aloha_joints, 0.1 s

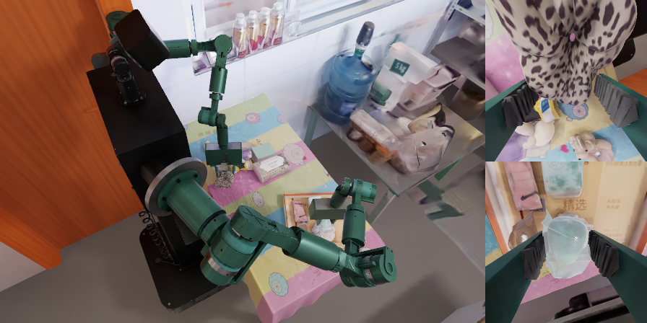R joints -47 50 37 -82 58 83 -18, 451 -333 98, 3 5 -100, 90 -44 1, 47. L joints 0 95 48 -104 -70 35 -19, 214 71 62, -7 -14 -99, -90 43 0, 64. Camera -75 -649 1230, 27 52 -81, 89 -46 0
[-0.006, 1.657, 0.835, -1.813, -1.225, 0.606, -0.325, 0.80, -0.818, 0.872, 0.650, -1.425, 1.004, 1.457, -0.311, 0.59]

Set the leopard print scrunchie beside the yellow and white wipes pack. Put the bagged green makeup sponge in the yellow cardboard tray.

[0.013, 1.662, 0.844, -1.796, -1.209, 0.605, -0.332, 0.32, -0.828, 0.886, 0.646, -1.404, 0.986, 1.442, -0.315, 0.06]
